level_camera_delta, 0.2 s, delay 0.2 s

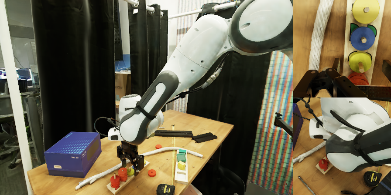R -81 468 538, -1 100 1, 78 2 -62, 68. Camera 495, 0 24 97, 100 2 0

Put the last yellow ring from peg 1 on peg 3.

R527495534499501498502
